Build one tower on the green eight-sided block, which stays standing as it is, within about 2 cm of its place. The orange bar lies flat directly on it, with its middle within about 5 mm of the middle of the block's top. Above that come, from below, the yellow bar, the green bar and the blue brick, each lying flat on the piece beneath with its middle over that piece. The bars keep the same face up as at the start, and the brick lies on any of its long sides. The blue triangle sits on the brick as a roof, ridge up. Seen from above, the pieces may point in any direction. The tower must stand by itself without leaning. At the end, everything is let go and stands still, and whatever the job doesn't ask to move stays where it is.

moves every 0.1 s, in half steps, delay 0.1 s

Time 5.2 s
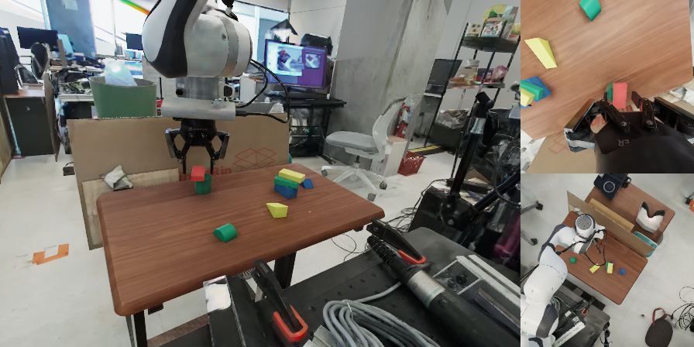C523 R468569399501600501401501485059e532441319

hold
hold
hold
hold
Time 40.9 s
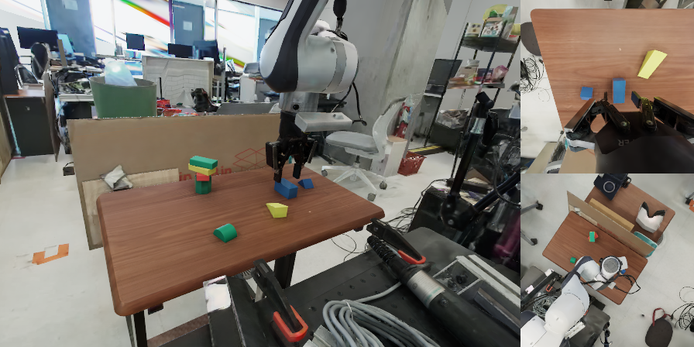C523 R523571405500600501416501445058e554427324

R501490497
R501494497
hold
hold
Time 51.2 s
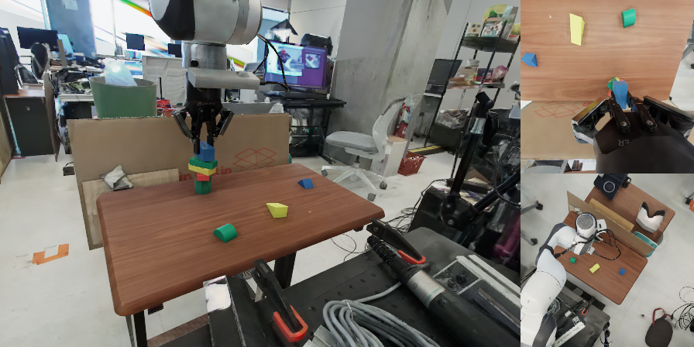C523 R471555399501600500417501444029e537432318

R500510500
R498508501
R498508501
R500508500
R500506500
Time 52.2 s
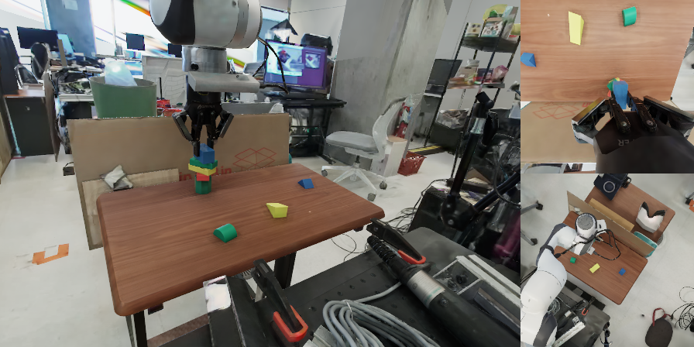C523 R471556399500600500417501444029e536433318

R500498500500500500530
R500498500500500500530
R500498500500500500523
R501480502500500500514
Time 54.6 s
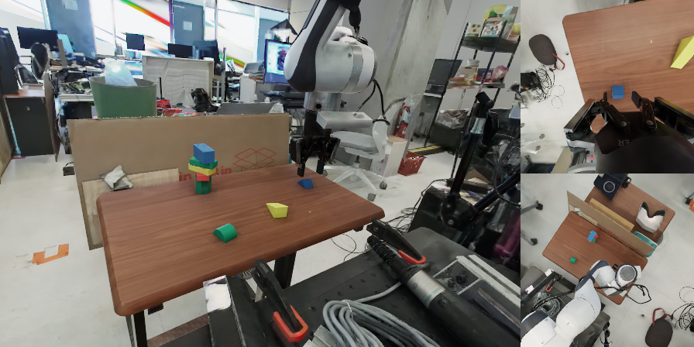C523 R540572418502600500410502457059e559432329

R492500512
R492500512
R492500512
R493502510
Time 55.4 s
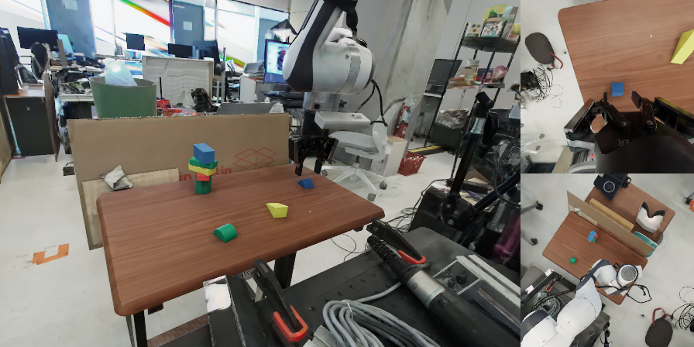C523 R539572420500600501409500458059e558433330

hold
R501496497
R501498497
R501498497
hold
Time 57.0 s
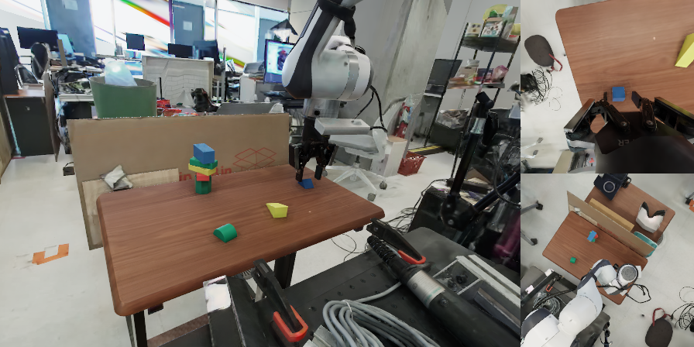C523 R540577418501600498409500458059e558435332

R496518511
R496514511
R496510511
R496508511
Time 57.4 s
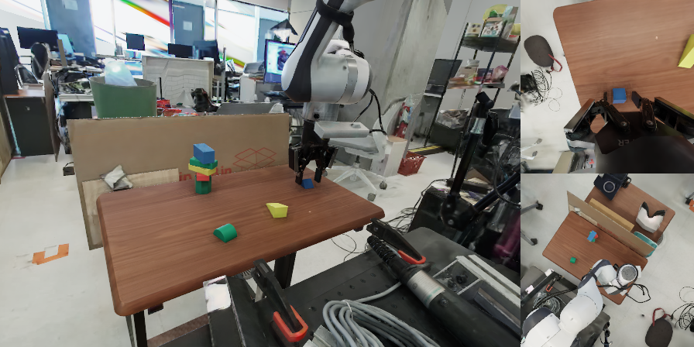C523 R540578418501600498409500458059e558436332

R496506511
R494506507
R495504504
R496502502
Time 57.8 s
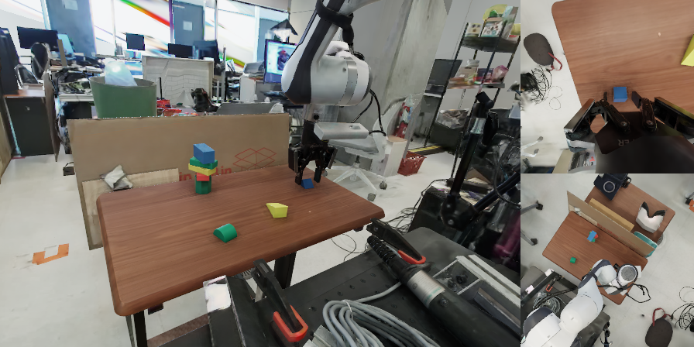C523 R540579419500600500409500458059e558437332

hold
hold
hold
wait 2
R499500498500500500460
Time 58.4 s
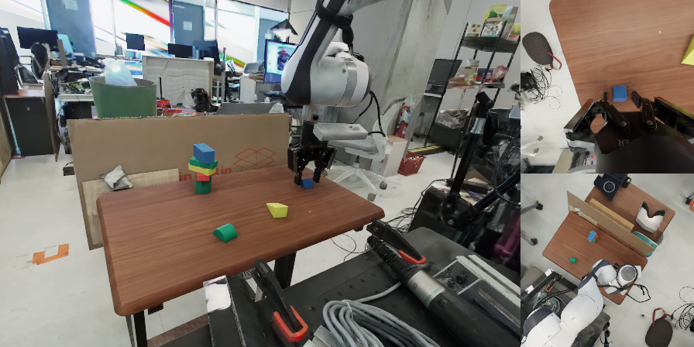C523 R539579420500600500409500458059e558437333

R499500498500500500460
R499500498500500500460
R499500498500500500460
R502500499500500500463
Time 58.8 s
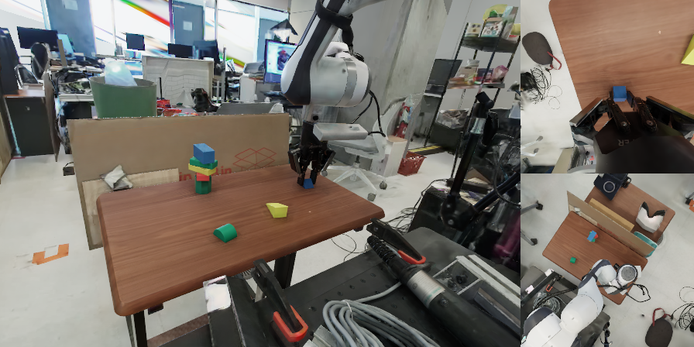C523 R539579420500600500409500458029e558437333

R502500499500500500470
R502500499500500500470
R502500499500500500470
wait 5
R499500498
hold
hold
R497480497
R494462496
R468426488
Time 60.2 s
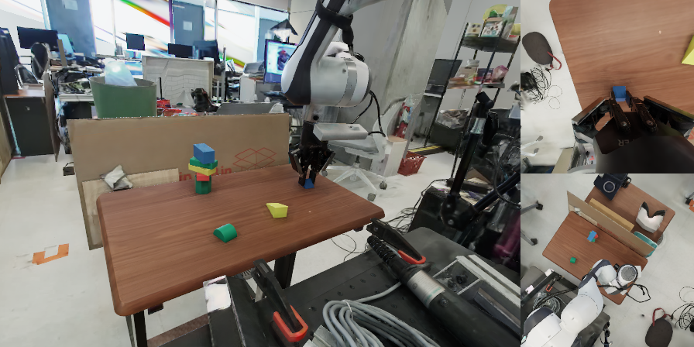C523 R539578420500600500409500458029e558436332

R443392479
R403382459
R376386441
R359400429496502495490
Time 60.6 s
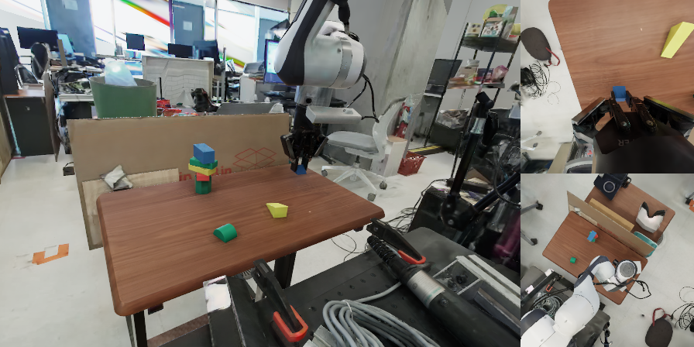C523 R527565420497600502410499456029e555431327

R356416426495504493490
R361426428497504493490
R369428435499504492490
R378430447499504492490
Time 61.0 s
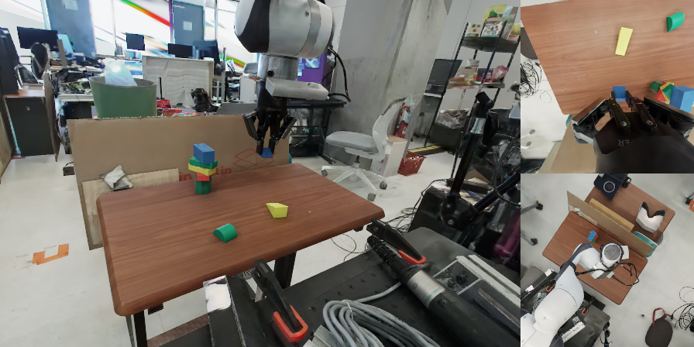C523 R502554410496600501410497456029e548425320

R384430455499504492490
R394438464498504490490
R403444468500506489490
R416464474500506491490
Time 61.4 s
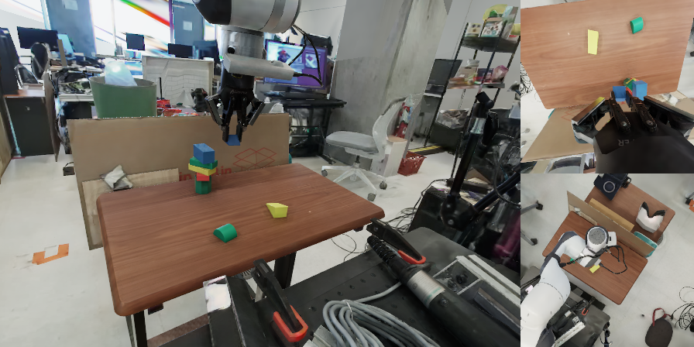C523 R483546402496600500410496456029e543424315

R425482478500504491490
R448508486500504491490
R465530496501504488490
R484536503501504488490
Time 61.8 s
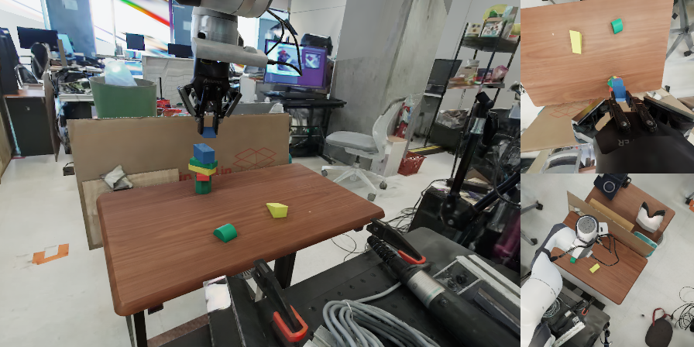C523 R472544398496600499410496456029e540425313

R495534509502504490490
R499522512503504492490
R499508512503504492490
R499500513504504494490
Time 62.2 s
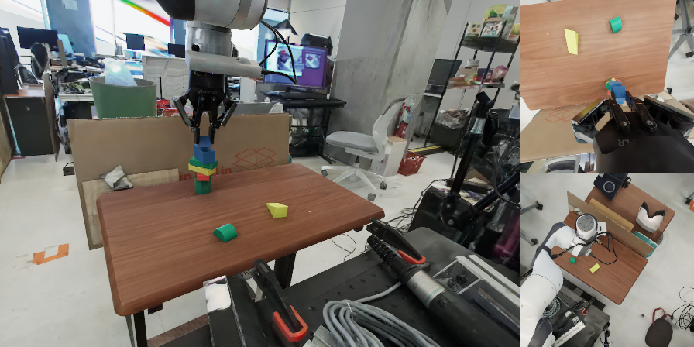C523 R471549398497600498410497456029e538428315

R499496512504504494490
R500498511504504494490
R502498510504504494490
R501500508504504494490
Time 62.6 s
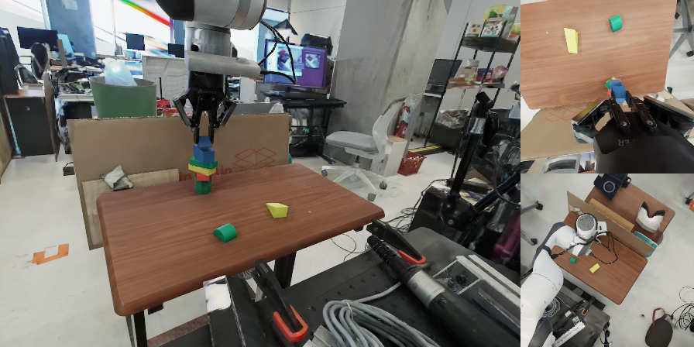C523 R471548399498600499410498456029e538428315

R502500504502502495490
hold
hold
hold
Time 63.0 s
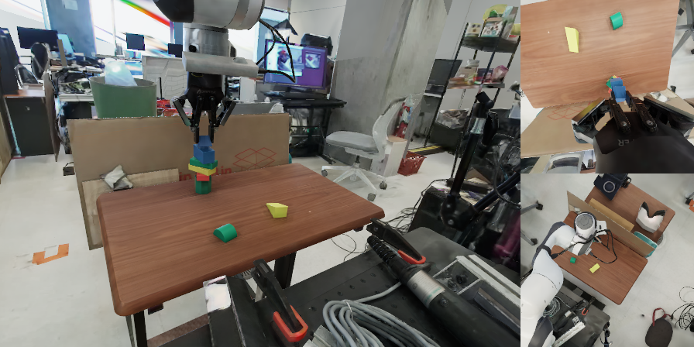C523 R471549399499600500410500457029e537429315

hold
hold
hold
hold
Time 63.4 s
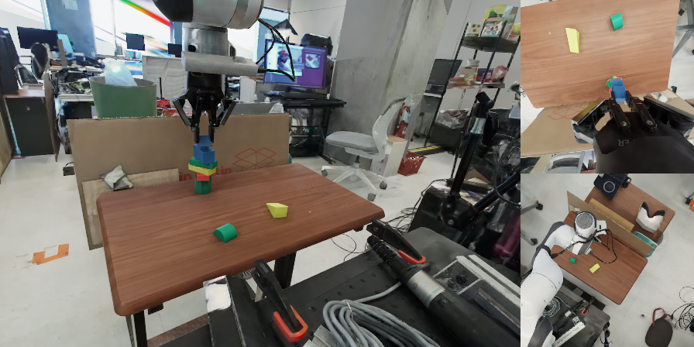C523 R471548399500600500410500457029e537429315

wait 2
R500506500
R500510500
R500514500
R498514501
R498512501
R497508503
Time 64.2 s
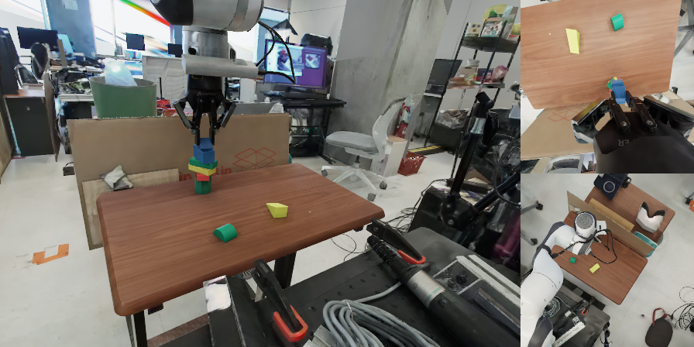C523 R472550399501600500410501457029e537430315

R495504504
R495502504
R495502504
R495502504
R495502504
R495502504
R497502503
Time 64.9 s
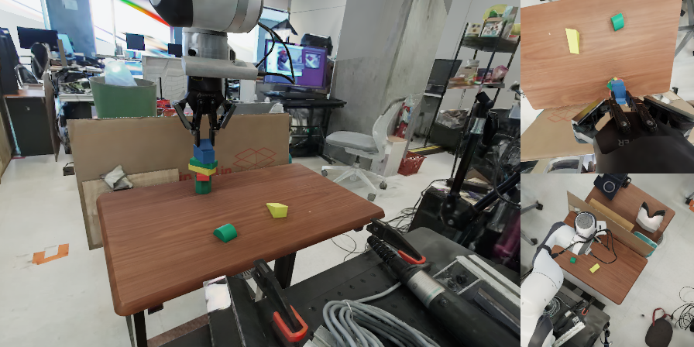C523 R471550399501600500410501457029e536430315

hold
hold
hold
hold
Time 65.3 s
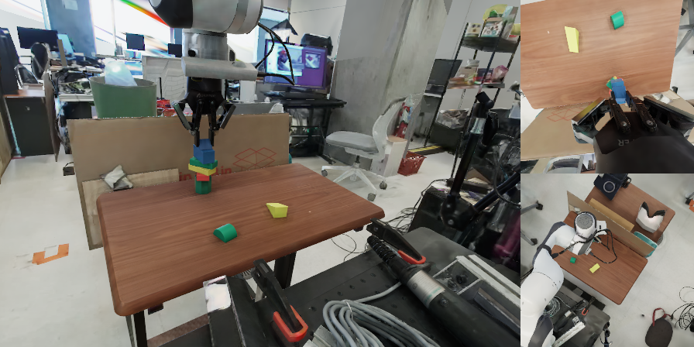C523 R471550399500600500410501457029e536430315

R500500500500500500533
R500500500500500500533
R500500500500500500533
R500500500500500500525
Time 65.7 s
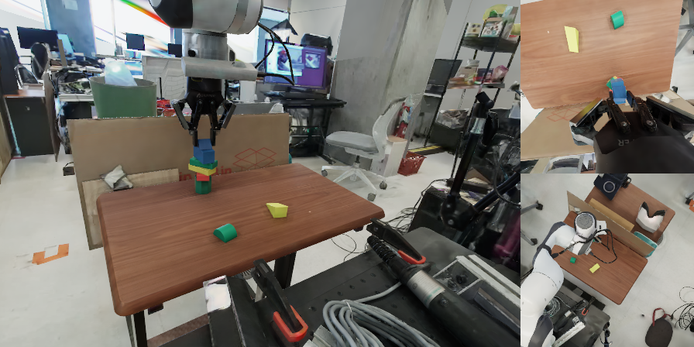C523 R471550399500600500410501457046e536430315

R502484499498500501516
R504470500498500501507
R524440509498500501525
R547412517497500499525
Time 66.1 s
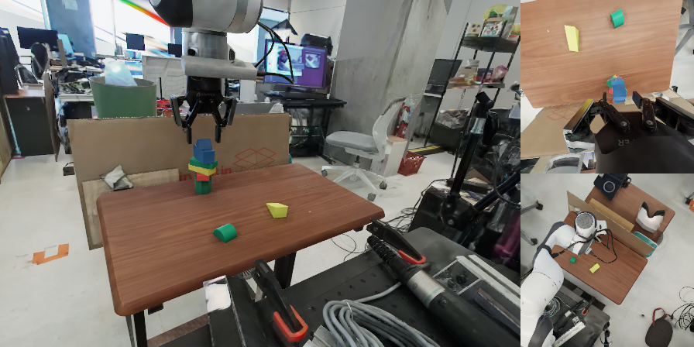C523 R471549401500600502409500458065e537429315

R572404521497500499523
R591408523496500500513
R592426516
R588446507493498499500
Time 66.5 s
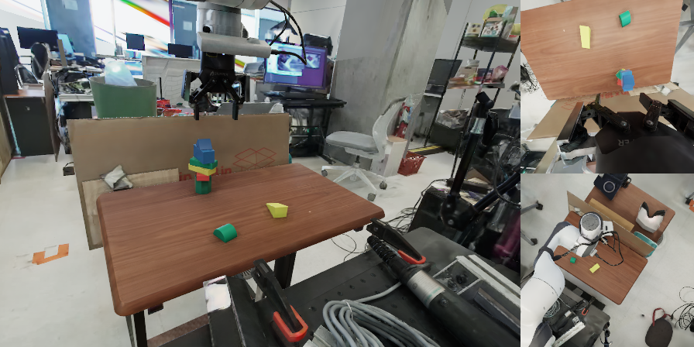C523 R480537408500600503409501459087e541425314

R567464492493498499500
R548474485493496499500
R529482476494496501500
R521488473494498501500
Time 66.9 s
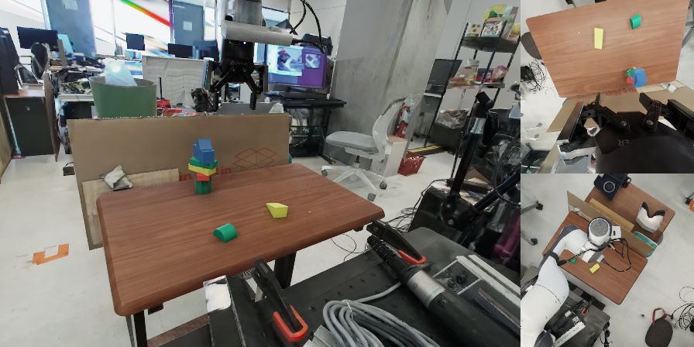C523 R487533411500600503409501459087e545422314

R517490473494498501500
R515490474494498501500
R515488474
R513488475
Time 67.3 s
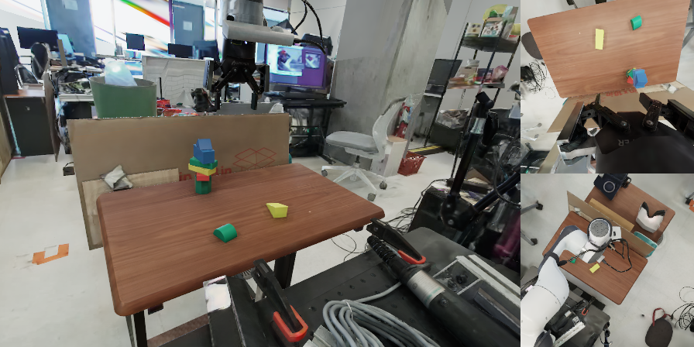C523 R488533411501600502409501458087e545422314

R512488477
R508490483
R504494489
R499498494
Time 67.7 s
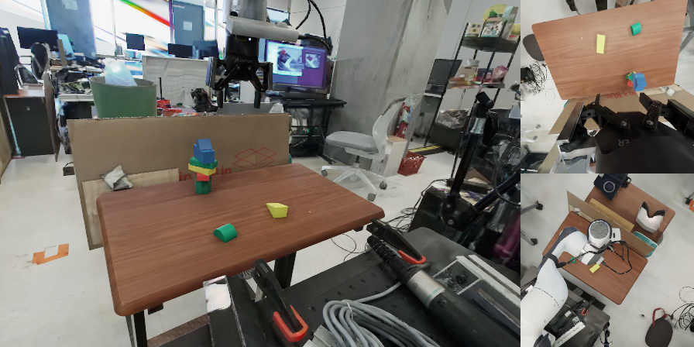C523 R490531408501600500409501458087e546420313

R497502497
R495504502
R495504504
R496504506
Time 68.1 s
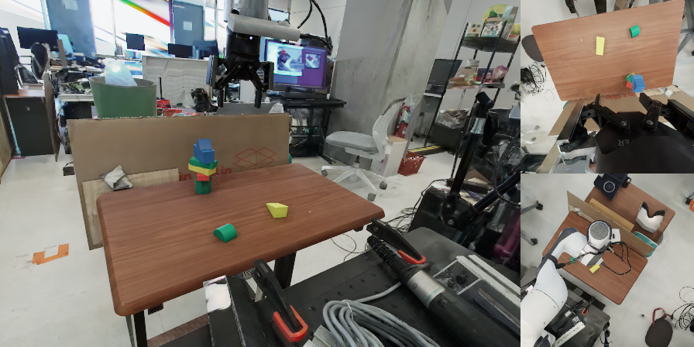C523 R490531407500600500409500457087e547419313

R498504505
R498504505
R498504505
R498502505
R496502506
R496502506
R496502506
R496502506
R496502506
R496500506
R498500505
hold
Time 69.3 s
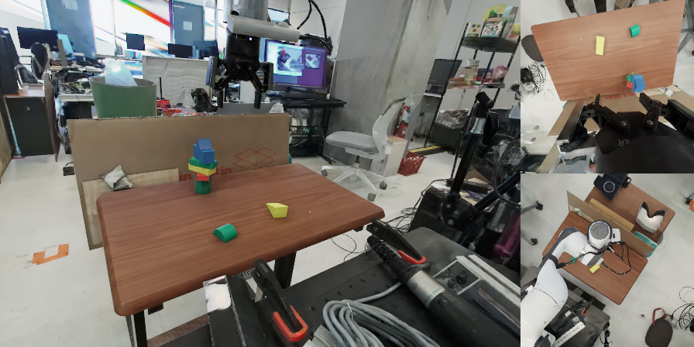C523 R489532408500600500409500458087e547420313

hold
hold
hold
hold
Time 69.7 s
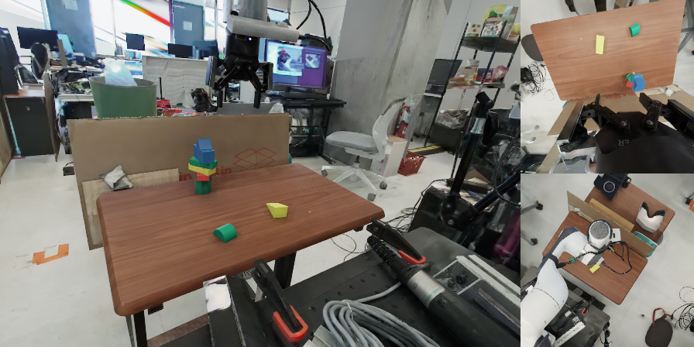C523 R489532408500600500409500458087e547420313

hold
hold
hold
hold
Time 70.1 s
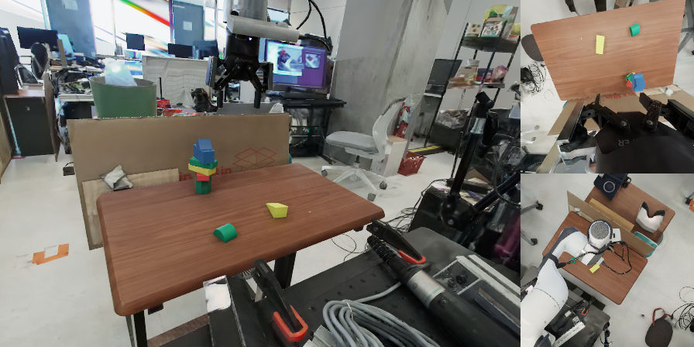C523 R489532408500600500409500458087e547420313

hold
hold
hold
hold
